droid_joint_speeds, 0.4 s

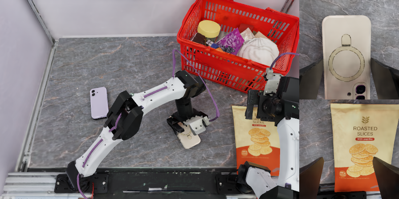R joints -17 56 52 -53 -7 -9, 223 -355 164, 56 -4 -82, -9 -100 -1, 82. L joints -55 142 127 -84 35 99, 208 -99 50, -54 -23 -81, -48 88 7, 75. Camera -163 13 957, 49 3 -87, 1 -100 -3

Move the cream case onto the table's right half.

[0.00, 0.00, 0.00, 0.00, 0.00, 0.00, 0.00, 0.01, 0.05, -0.10, 0.10, 0.02, 0.05, 0.30]
